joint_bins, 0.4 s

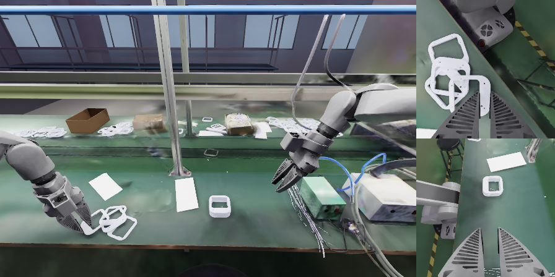R joints 45 -71 -129 -103 37 -17 62, 336 -238 161, 0 41 -91, 100 0 0, 33. L joints -49 75 156 -78 8 -40 -43, 261 482 28, 0 -12 -99, -77 63 -8, 20. Base. Camera -117 24 627, 86 0 -50, 0 -100 0

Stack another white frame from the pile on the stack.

128 128 128 128 128 128 128 70 94 140 138 90 133 159 90 0 128 128 128
